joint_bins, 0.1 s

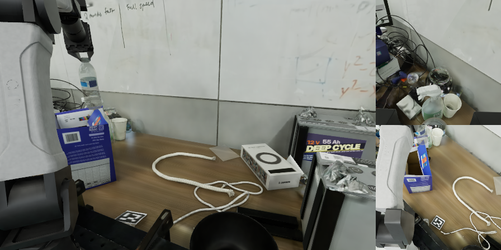R joints 44 111 113 -23 -2 -2, 405 401 431, 64 68 -36, 73 -68 2, 26. Camera -77 -262 419, 84 42 -34, 44 -90 -2

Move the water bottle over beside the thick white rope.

118 121 122 124 122 126 1
